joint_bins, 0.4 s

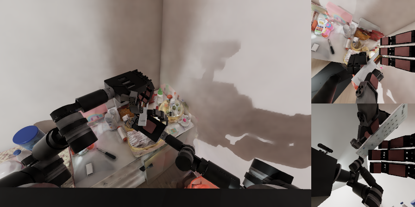R joints 131 -95 -152 -66 -108 3 -71, 509 61 367, 66 15 74, -20 98 -2, 14, tips -25 91 161, -23 131 159, -38 118 106, -36 140 84. L joints 41 95 -33 -109 -1 63 -29, 518 63 415, -17 -84 -52, -94 -2 33, 59, tips -23 -98 158, -21 -159 171, -29 -180 146, -28 -199 119. Torso joints 26. Base. Camera 111 -2 862, 68 -1 -73, 0 -100 1

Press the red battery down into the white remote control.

128 128 128 128 128 128 128 27 128 128 128 128 128 128 128 128 128 128 128 128 130 128 128 128 129 126 128 123 128 128 128 128 128 128 128 128 128 128 128 128 128 128 128 128
